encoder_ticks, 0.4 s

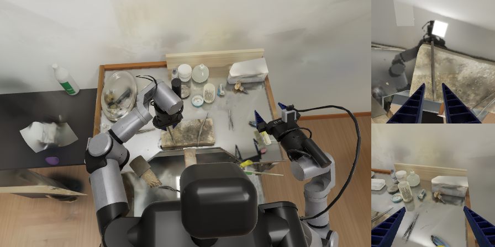R joints 4 -36 -30 -138 -59 56 -94, 439 -317 206, 94 25 -23, 26 -97 1, 103. L joints -83 36 -52 -74 75 101 19, 443 85 69, 5 1 -100, 28 -96 0, 31. Camera 7 42 1067, 41 -3 -91, -7 -100 0
2093,1637,1703,481,1378,2683,973,103,1104,2458,1461,1206,2901,3196,2270,31

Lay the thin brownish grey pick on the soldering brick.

2093,1637,1703,481,1378,2683,973,103,1098,2474,1383,1200,2936,3128,2257,30
